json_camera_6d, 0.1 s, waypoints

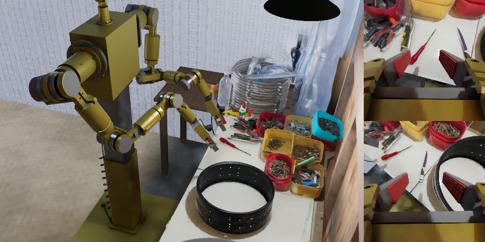R 153 117 1876, 51 59 63, 34 53 -77, 68. L 233 27 2117, 46 76 46, -11 56 -82, 58. Base. Camera 1374, 0 -83 -56
{"right": {"position": [0.153, 0.117, 1.876], "rotation": [0.791, -0.608, -0.069, 0.343, 0.534, -0.773], "gripper": 0.068}, "left": {"position": [0.233, 0.027, 2.117], "rotation": [0.881, -0.329, -0.340, -0.106, 0.564, -0.819], "gripper": 0.058}, "base": [0.000, 0.000, 0.000]}

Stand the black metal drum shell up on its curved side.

{"right": {"position": [0.152, 0.117, 1.876], "rotation": [0.795, -0.603, -0.069, 0.336, 0.531, -0.778], "gripper": 0.069}, "left": {"position": [0.234, 0.026, 2.117], "rotation": [0.880, -0.332, -0.339, -0.106, 0.560, -0.822], "gripper": 0.060}, "base": [0.014, -0.006, 0.000]}
